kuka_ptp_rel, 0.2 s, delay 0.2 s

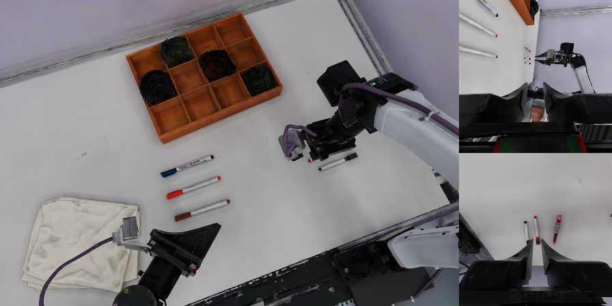R joints 4 93 64 -61 -13 -85, 272 -280 78, -3 23 -97, 100 0 -3, 19. L joints -53 53 12 25 -5 -87, 178 36 162, 64 -72 -26, 12 -24 96, 34. Camera 152 4 755, 26 -9 -96, -34 -94 0

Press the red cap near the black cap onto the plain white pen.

R: PTP_REL {A1 -0.02, A2 -0.04, A3 -0.24, A4 0.28, A5 0.11, A6 -0.31}
R: GRIP(18.1)
L: GRIP(34.9)
